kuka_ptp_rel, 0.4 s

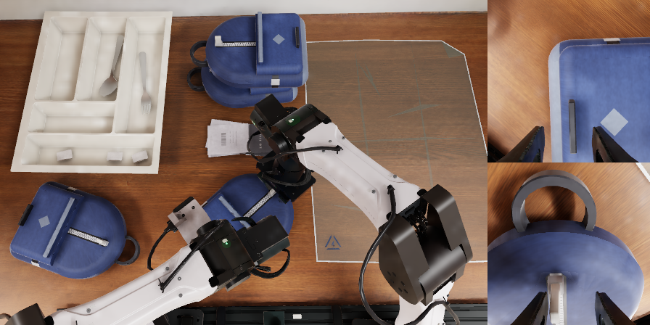R joints 38 117 92 -68 -11 82, 275 9 85, -19 12 -97, -69 -72 4, 33. L joints -56 72 51 -72 -24 -100, 156 142 129, 28 27 -92, 69 -72 0, 32. Camera 59 55 896, 32 3 -95, 5 -100 -2

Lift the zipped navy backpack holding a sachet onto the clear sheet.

R: PTP_REL {A1 1.16, A2 -1.06, A3 4.28, A4 -4.76, A5 0.59, A6 -6.84}
R: GRIP(33.3)
L: PTP_REL {A1 15.37, A2 -6.24, A3 -2.03, A4 10.13, A5 -0.68, A6 28.27}
